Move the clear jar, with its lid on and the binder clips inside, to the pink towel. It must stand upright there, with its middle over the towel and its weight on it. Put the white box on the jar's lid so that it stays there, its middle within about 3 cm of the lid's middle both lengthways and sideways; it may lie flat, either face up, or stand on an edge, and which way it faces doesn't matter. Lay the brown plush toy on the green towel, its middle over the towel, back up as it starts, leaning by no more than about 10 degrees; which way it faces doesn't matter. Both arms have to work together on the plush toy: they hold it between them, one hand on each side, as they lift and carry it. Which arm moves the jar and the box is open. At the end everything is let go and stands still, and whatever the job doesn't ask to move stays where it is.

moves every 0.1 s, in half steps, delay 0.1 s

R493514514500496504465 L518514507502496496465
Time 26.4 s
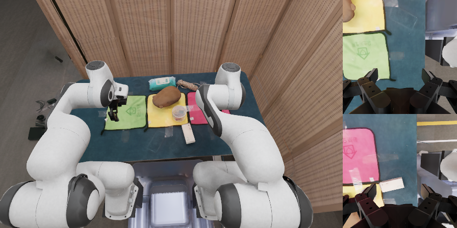C559 R555713377499600496499496400085e553626262 L430712380502600497500497400085e427626264

R486528529497492508465 L535530516503490492465
R470554554497482514465 L572558531505482486466
R457582577493476522479 L603586541505474480482
R447606599488470527493 L627610549504470476500
R446618611486466531500 L635624551502468474500
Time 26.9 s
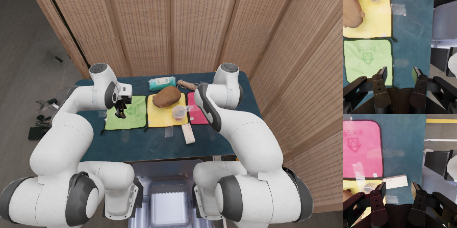C559 R551718383495600498507499400050e554624269 L439717385508600503508502400050e427624268

R445624623484464531500 L637630553502466474500
R447624627486464529500 L634630557502464474500
R449624631486464529500 L634628557502464474500
R447622631488464529500 L634626557502462474500
R449622631488464529500 L632626557504462476500
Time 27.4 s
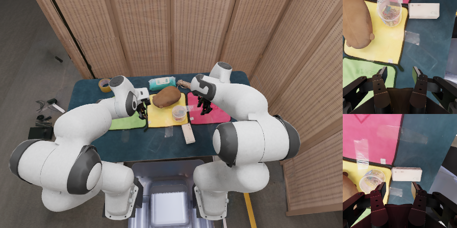C559 R540738402477597490529496404050e555619304 L463737395525596511528504404050e429619288

R449620631490464527500 L634626559504464476500
R451616623490466525500 L630620563503468478500
R452610615490468525500 L624618567503472480500
R457590595490472523500 L602602561503476484500
R463572578493478520500 L582588556503480488500
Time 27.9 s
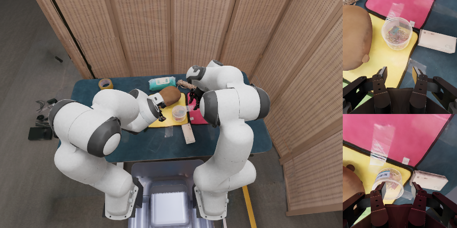C559 R531758422466592479548498412050e550629337 L487756403537590522549501413050e439621315

R478544551495486516500 L551560542503488492500
R490522529497492512500 L526534530502492496500
R497506514497496508500 L509516519
R500498504497498508500 L501504512
R498498502498498506500 L500502506
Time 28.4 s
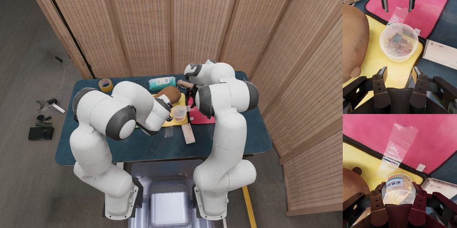C559 R528765430463589475554499416050e548637350 L495765408539589525554500416050e447626329

R498500500498498506500 L500502504
L500504502
L500504502
R500506502 L500504502
R500506502 L500504502
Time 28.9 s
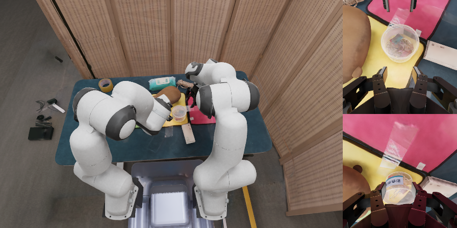C559 R528764430461588474554500416050e549637350 L495765409539588526555500416050e447626329

R500504502 L500504502
L502504502
L502504500
hold
hold
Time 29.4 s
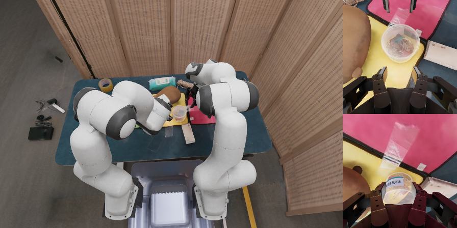C559 R528765431461588474555500416050e549638351 L495765409539588526555500416050e447627330

hold
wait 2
R494524494 L504522502
R489548489 L508546505
R483574485 L512572507
R483592485 L515590511
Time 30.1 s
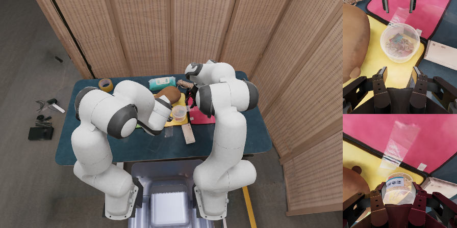C559 R527767430460588473555499416050e549639352 L495767409540588527555500417050e448628332

R479584481 L521582517
R477568478 L526568524
R474538476 L532540530
R470516474 L536516533
R468502472 L538500533
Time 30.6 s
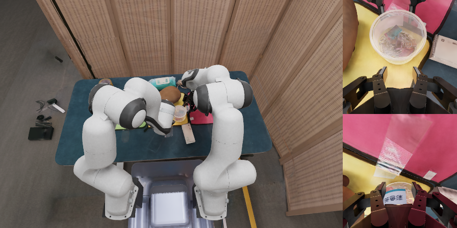C559 R522780428460587472555499416050e547644357 L499780411540588525555499416050e453636342

R466498470 L538494529
R470496470 L537492521
R470494468 L537492515
R470486468 L537484513
R472476468 L537474513
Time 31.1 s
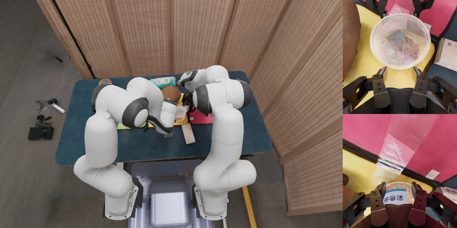C559 R521780427460588474555500416050e547643356 L500781413537589526556501417050e454638344

R470456468 L535454512
R470436466 L535434510
R471422462 L536416506498502494500
R471414456 L536400500499502492500
R471432452494500500500 L536408494501504490500
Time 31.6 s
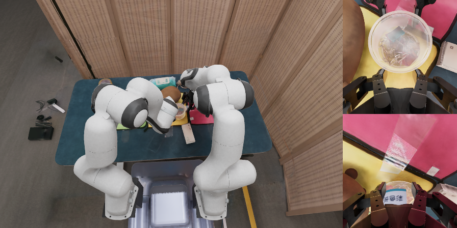C559 R521774430460589477555503416050e547641354 L500778416535590526556502417050e454637343

R471456448492500497500 L535424490501504490500
R474480446490500495500 L535442488499504490500
R473494448490500495500 L537456488499504490500
R475500450490500495500 L539462491497504490500
R475500454490500493500 L539462493499504492500
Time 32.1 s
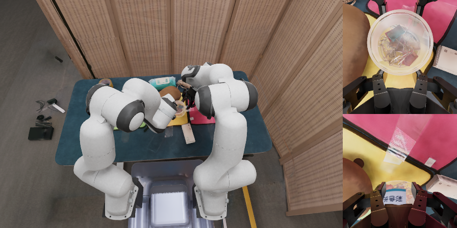C559 R521767429458588477555504416050e548637350 L500772416535590527556503417050e452633339

R475498456492500493500 L538460495499504492500
R475498456492500493500 L538460497499504492500
R475498456492500495500 L538460497499504490500
R475498456492500495500 L538460497499504490500
R475498456492500495500 L538460497499504490500
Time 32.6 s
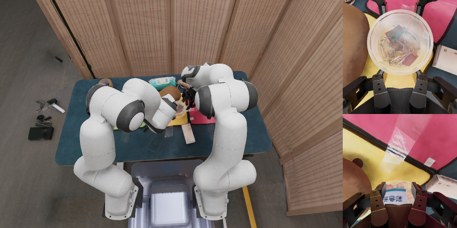C559 R521768429458588477555504416050e548637350 L500773415535590526556502417050e452633339

R498500466492500495500 L562456506499504490500
R522504475492500495500 L585452516499504490500
R557506490492500495500 L620446530499504490500
R584508504492500495500 L647446542501502490500
R597508517492498497500 L663452555501502492500
R601508523492496499500 L668464562501502492500
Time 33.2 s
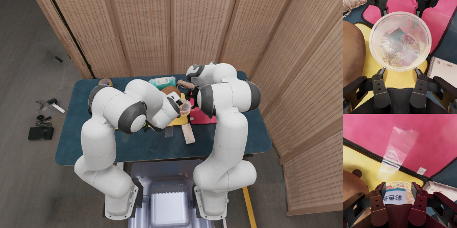C559 R532767431460589478553503415050e551638351 L510769418536590526555501417050e455634338

R596510527492494499500 L664476565
R590508530490494499500 L658486567
R586506532490494499500 L654492569
R586504534492494499500 L652492569
R584508532492494501500 L650498568
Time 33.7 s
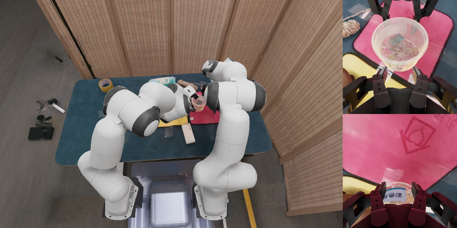C559 R556768439460589478552503415050e559643356 L535766426539589525555500416050e466640339

R582512530492492501500 L648502566
R557532520492492501500 L623524555
R531552510492492501500 L597544545
R500560500490492501500 L566550533
R479558491490492501500 L544550525
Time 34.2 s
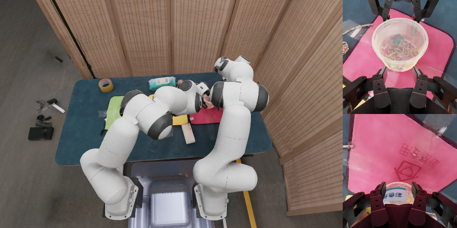C559 R574772446460589479552503414050e566652363 L553770434540588524554499416050e477651342

R467548488492492501500 L535536520
R465536486492494501500 L533524520
R465530486494494502500 L533516520
R465528484494494502500 L533512520504498498500
R467526484494494502500 L535502518506498496500
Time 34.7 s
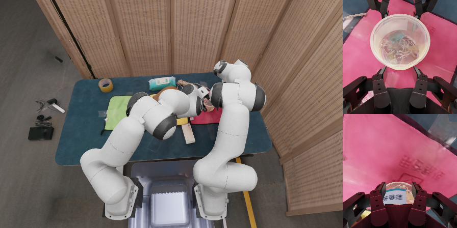C559 R575780447461589477553501415050e567658367 L554781434538590523554499416050e480658345

R467526482494494502500 L535494520506500496500
R467524482494496502500 L535492518504500496500
R467524482494496502500 L535492518
R467524482494496502500 L535492518
R467524482494496502500 L535492518
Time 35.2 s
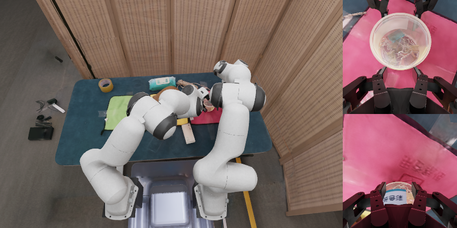C559 R575781447461589477553502415050e567659367 L554781434538590524555499416050e480659346

R467524482494496502500 L535492518
R467524482494496502500 L535492518
R483518491494496502500 L518494507
R498512502494496502500 L502496498
R511508511494496502500 L489498487
R525502518494496502500 L473500478
R529478520 L468476474
R533452522 L468448472
R518410503500490496500 L454398471
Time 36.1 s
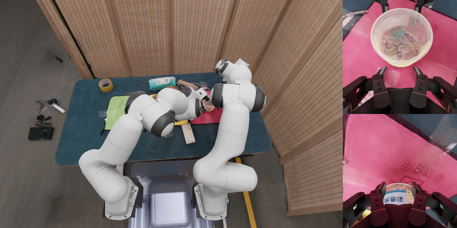C559 R577780449458587475553501415050e568661368 L552783434539588526555500417050e478658348

R505376484500482494500 L440354466
R464384437505462492535 L396344465498500502490
R427402395509446491535 L358350462496500504490
R396438357511432489535 L320386460494500506491
R377466329511426487524 L300420460494502506500
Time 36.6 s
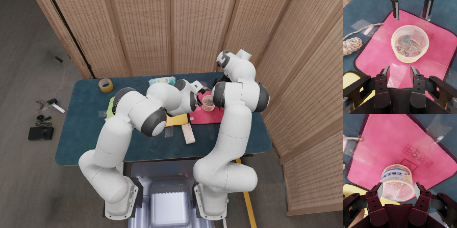C559 R574763446462588471567504426067e566652362 L541762435540587529557501418040e469644342

R374486319511422487512 L290452460492502503500
R378492315513420487500 L294470460492500501500
R386496318515418489500 L304482461494500502500
R394496322519414489500 L314484461
R398500325519418489500 L320484462
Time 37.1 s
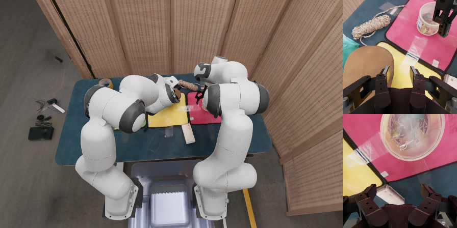C559 R549761419482591462594504467085e555634346 L504756436537588529558502419040e451632336

R399504329519422491500 L324482462494500498500
R409522339519426491500 L332494464494500498500
R418540354519428491500 L340504467494500496500
R446554388515450493500 L382524466
R469562420510468495500 L424540467
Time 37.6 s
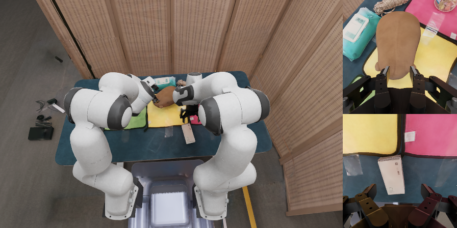C559 R528765392502594465599503512085e548625330 L471757436536589529559502419040e441628334

R495544456508484497500 L468530470
R511526483508492497500 L496520474
R516512497506494496500 L507510480
R514506501506494496500 L509502483
R514506501506494496500 L509500485
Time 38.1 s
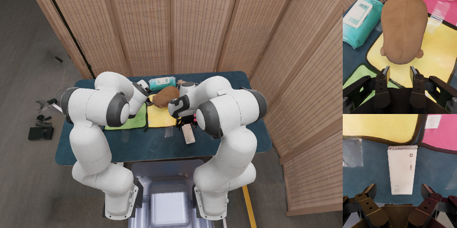C559 R524771384505594467598502520085e546624328 L463762434537589528559501419040e438628336

R514506501506496496500 L509500485
R512506497504496496500 L507498486
R508504495 L505498488
R504502494 L501498490
L497496492
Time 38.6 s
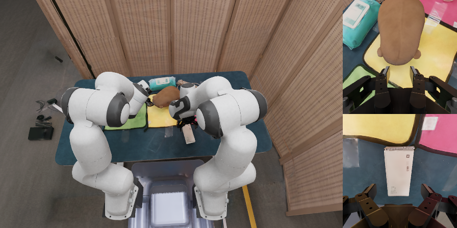C559 R526772385507595469597500523085e546624328 L464762433538589527558500419040e438628336

R498496498 L496496494
R498496500 L496494496
R498496500 L498492498
R498496500 L498492498
R500496500 L500492498
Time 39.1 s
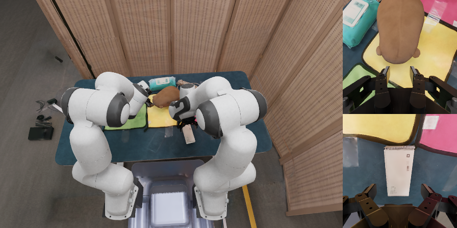C559 R526772384507595469597500523085e545624328 L464762432538589527558499419040e439628335

R500496500 L500496498
R500496500
R500496500
hold
hold
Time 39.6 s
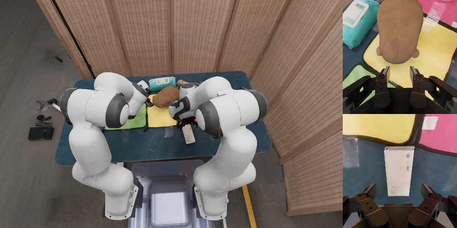C559 R526772385507595470597500523085e545624328 L464761432538588527558500419040e438627335

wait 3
R503518488
R503538480500502500500
R503550480
R503560484
R500564494
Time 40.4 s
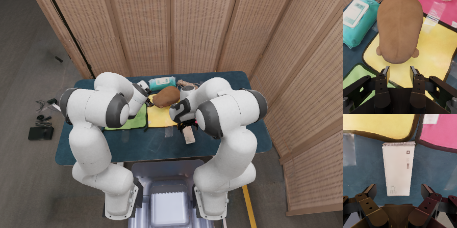C559 R526774382507595470598499522085e545624328 L464761431538588527558500419040e438627335

R498566502
R495554508498502502494
R495542510498502502494
R495528512498502502488
R495520514498500502494
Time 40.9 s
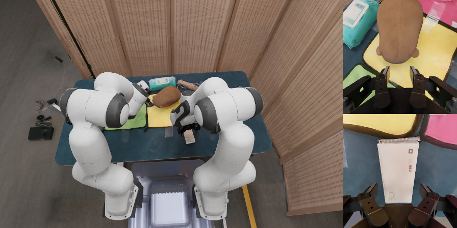C559 R527781380507595470598499522079e545627333 L464761431538588527558500419040e438627335

R495516516500500502488
R495516516500500502494
R495514516498500502489
R495512512498500500495
R497506508498500500490
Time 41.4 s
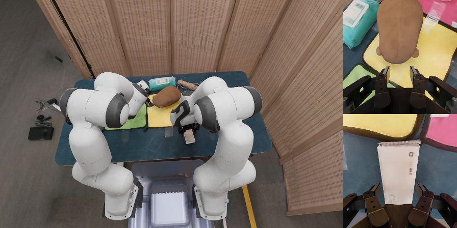C559 R526783381507595470598500522065e544627334 L464761431538588527558500419040e438627335

R500500504498500500495
R502492500500500500490
R502486498500500500495
R502480496500500500460
R502476494500500500460
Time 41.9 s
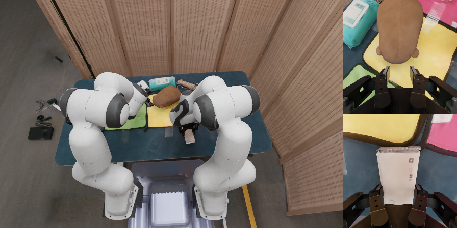C559 R526784382507595470598500521052e544629336 L464761431538589527558499419040e438627335

R502466494500500500460
R503456492500500500460
R503432492500500500460
R503410492500500500460
R503398492
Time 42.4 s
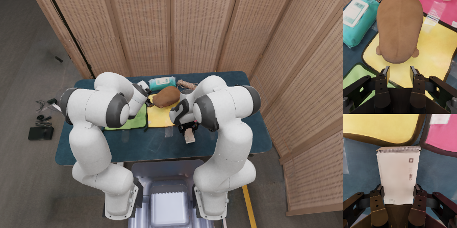C559 R526781383507595469598500521050e544628335 L464762431538589527558499419040e438627335

R501394490
R499418486
R497442482
R497466480
R496480476
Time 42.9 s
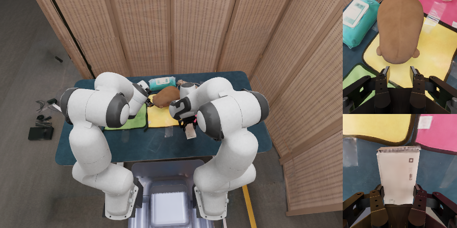C559 R527770385508595470598498522050e546623326 L464761432538589527558499419040e438628335

R496484474
R496484474
R498484478
R501484482
R503486490
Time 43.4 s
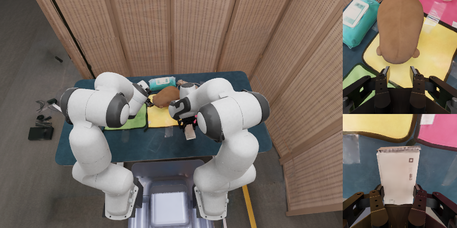C559 R526769382507595469598499521050e546623324 L464762432538589527558499419040e438628335

R504490496
R504496500
R504500502
R502504504
R500506504
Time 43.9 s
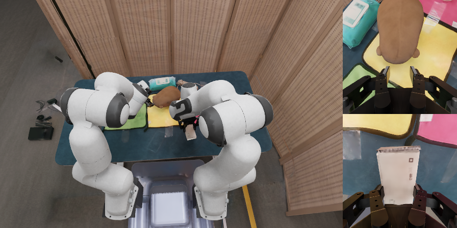C559 R526767381507595470598500521050e547622321 L464762432538589527558499419040e438628335

R498506504
R496506502
R496506502
R498506504
R498506504
R498506504
R498504504
R498504506
R498502506
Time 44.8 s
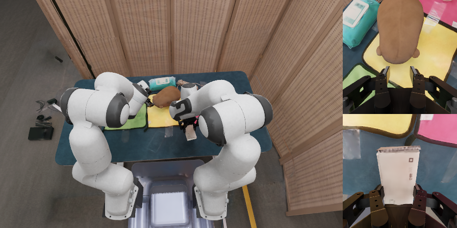C559 R526767381507595469598500522050e547622321 L464762432538589527558499419040e438628335

R497500508
R498500506
R500498506
R500500502
hold
